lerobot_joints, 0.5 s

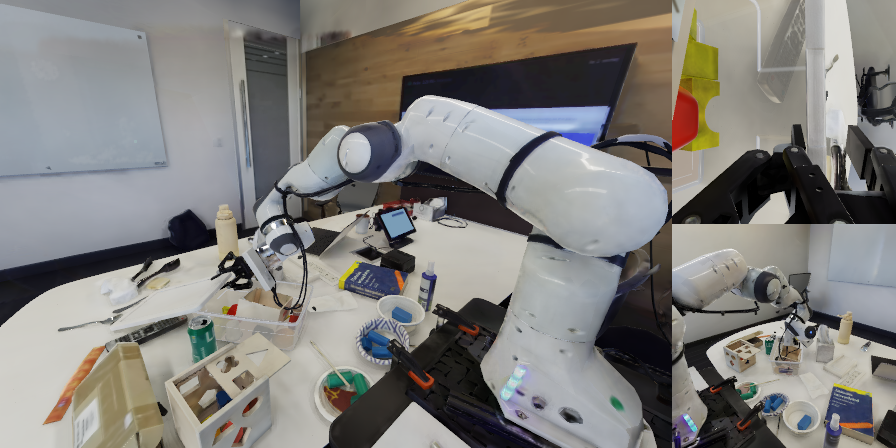R joints 6 70 5 -71 99 140 -38, 779 248 130, 45 75 -48, 41 31 86, 36. Camera -20 493 610, 68 -65 -34, -68 -73 3
{"j1.pos": 6.4, "j2.pos": 70.1, "j3.pos": 4.6, "j4.pos": -71.4, "j5.pos": 99.1, "j6.pos": 140.3, "j7.pos": -37.7, "grip.pos": 41}

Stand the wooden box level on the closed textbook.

{"j1.pos": 8.4, "j2.pos": 59.7, "j3.pos": -2.0, "j4.pos": -79.0, "j5.pos": 80.1, "j6.pos": 134.9, "j7.pos": -15.7, "grip.pos": 41}
